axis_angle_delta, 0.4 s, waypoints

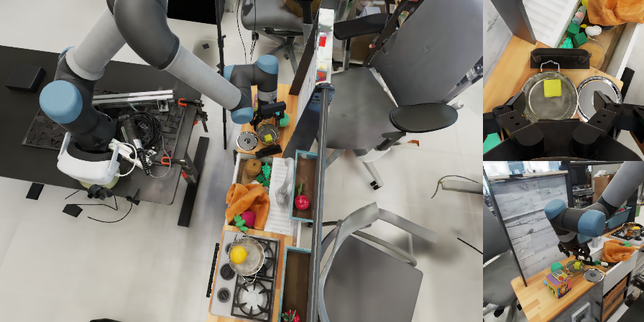R 633 205 202, 13 -36 -92, -88 -48 7, 85. Camera 638 -343 1190, -7 36 -93, 98 20 0

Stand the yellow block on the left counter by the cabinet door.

position: 1.0 0.4 -1.6; rotation: 0.92 0.01 0.39 2.9; gripper: 4.5
